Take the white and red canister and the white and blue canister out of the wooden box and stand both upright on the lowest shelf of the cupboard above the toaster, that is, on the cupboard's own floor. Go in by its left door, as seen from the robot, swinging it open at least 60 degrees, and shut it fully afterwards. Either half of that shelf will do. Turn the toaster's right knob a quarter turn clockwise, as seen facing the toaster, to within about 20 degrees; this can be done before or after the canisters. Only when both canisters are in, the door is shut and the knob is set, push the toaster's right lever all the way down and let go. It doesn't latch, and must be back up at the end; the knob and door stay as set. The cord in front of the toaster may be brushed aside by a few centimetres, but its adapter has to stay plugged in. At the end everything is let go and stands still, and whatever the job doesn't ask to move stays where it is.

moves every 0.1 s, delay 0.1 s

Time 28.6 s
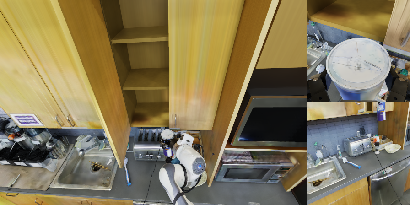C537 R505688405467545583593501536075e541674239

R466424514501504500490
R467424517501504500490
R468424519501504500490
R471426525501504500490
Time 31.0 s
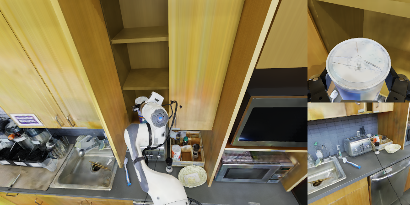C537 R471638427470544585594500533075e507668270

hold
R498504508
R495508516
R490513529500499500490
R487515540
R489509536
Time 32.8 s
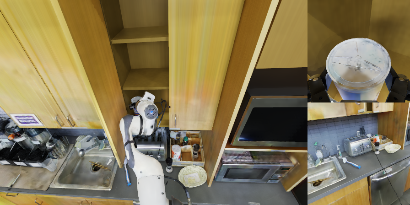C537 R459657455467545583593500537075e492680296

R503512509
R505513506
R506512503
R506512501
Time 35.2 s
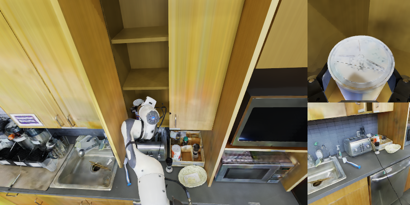C537 R459666457467544584593500537084e492679294

R502497502
R503494502
R502494502
R502494502
R502494502
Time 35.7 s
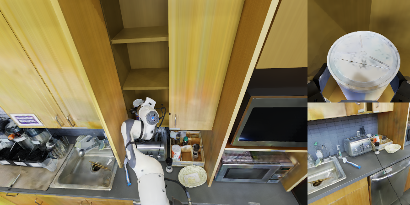C537 R459667457467545583593501537086e492679294

R502496503
R502498503
R505499494
R508499484
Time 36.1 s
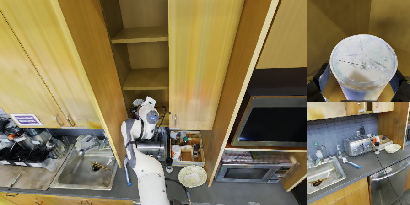C537 R459666457467544583593500537086e493679293

R512498470
R515497456
R515498451
R515500444499499504500
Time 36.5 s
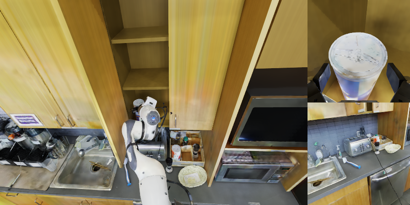C537 R463663453469544584593496536086e495676289

R515503441499499504500
R515505439499499504500
R509508449498499504500
R508511448498498504500
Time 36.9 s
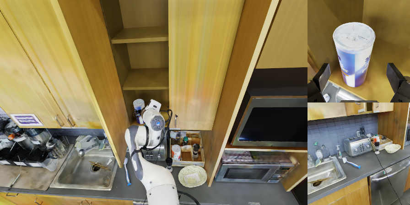C537 R469660441470544585594496535086e502670277

R509513447499498504500
R511514444500498504500
R507513453500498504500
R510521456500498504500
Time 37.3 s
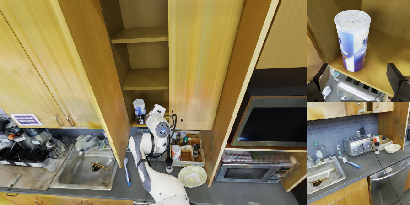C537 R474662430470545584594497535086e511667266

R513529460500499503500
R517537462
R512531468
R511534472500499502500
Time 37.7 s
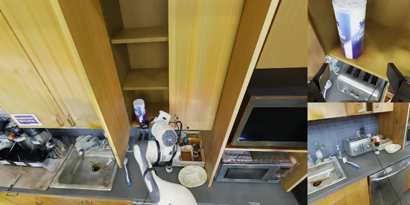C537 R480668422470546583594498535086e517667258

R512537476
R515543479500499501500
R512536482
R513537483
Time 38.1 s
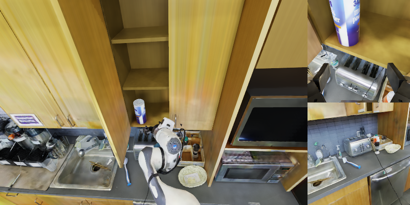C537 R485677419470547583594499535086e521667253

R514538483
R516543483501498502500
R511535484501498503500
R509535484500498503500
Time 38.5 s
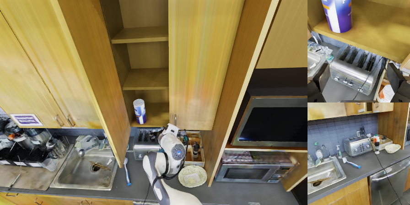C537 R492688417472549583594497534086e524668251

R509536483501497503500
R511541483501497503500
R508533485501498504500
R508535485501498504500
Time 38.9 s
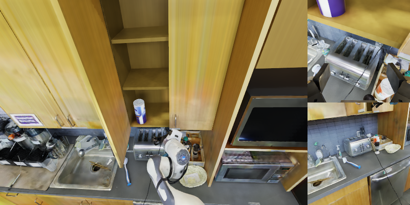C537 R497699416472550582594497534086e527668250

R509536485501498504500
R511541485501498503500
R508533486501498503500
R508534487502498503500
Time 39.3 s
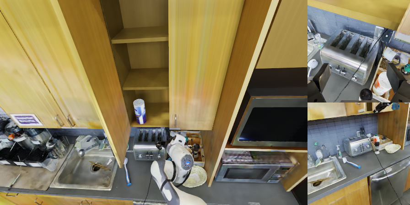C537 R503709414472552581594497534086e531669250

R509535488502498504500
R511541489502498504500
R507534489501498504500
R507535491501498504500
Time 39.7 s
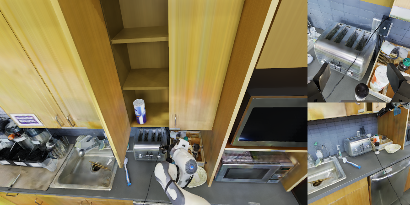C537 R508719413473552581594497534086e535671251

R508535493502498504500
R511540494502498504500
R507533494502498504500
R506535495502498504500
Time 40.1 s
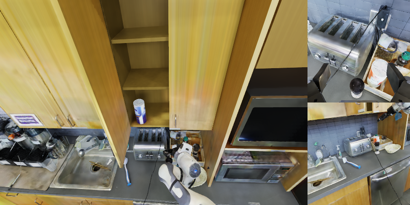C537 R514729414473553580594497534086e540673254

R507536497502499504500
R510541500502499504500
R505534499502499504500
R505535501502498504500
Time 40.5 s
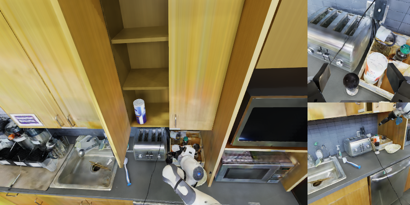C537 R519739414473553580594497533086e546676258

R506536503503498504500
R509541506503498504500
R505533505503498504500
R505533508503498504500
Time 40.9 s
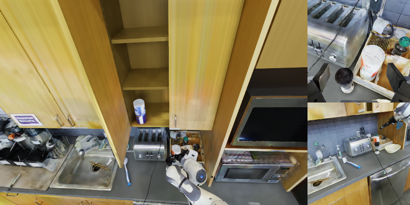C537 R525750416473554580594498533086e552680263

R507532512503498504500
R509535514503498503500
R506530513503498503500
R503527513504499503500
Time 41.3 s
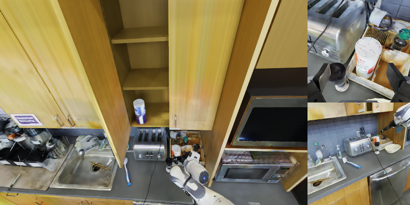C537 R530759418472554580594498534086e559685267

R501523513504499503500
R500522513504499503500
R499520512503499503500
R499517510503499503500
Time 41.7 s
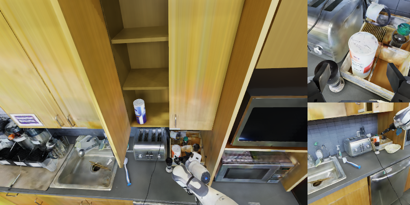C537 R533766421472553580594499534086e563690271

R498515509503499502500
R497513508503499502500
R496513508503499502500
R495513508503500502500
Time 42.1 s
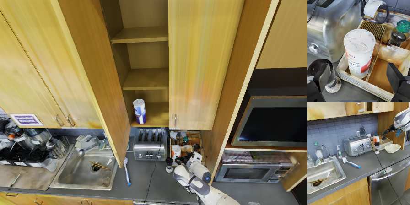C537 R535769422471553580594499534086e566694273

R495513508503500502500
R494511507503500502500
R493508505503499502500
R493506504503499501500
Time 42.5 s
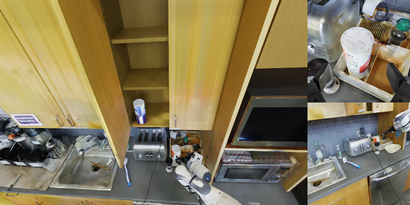C537 R536771424471552580594500534086e567696274

R493505503503500501500
R493506503
R492506503
R492506502
